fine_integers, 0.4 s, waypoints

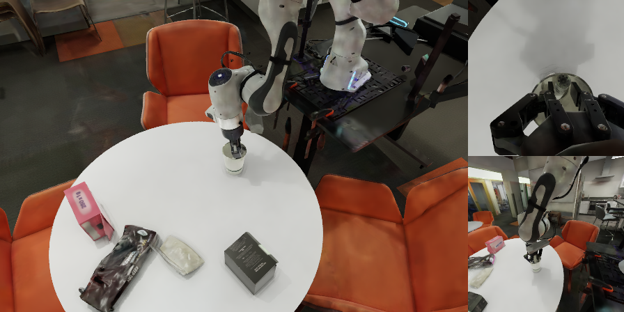R 540 50 89, -15 9 -99, 54 84 -1, 31. Camera 1001 671 972, -38 -53 -76, -82 57 1
54009,5049,8932,-8404,-28522,-621,3139

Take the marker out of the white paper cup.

53999,4907,8935,-8078,-28563,-729,3100
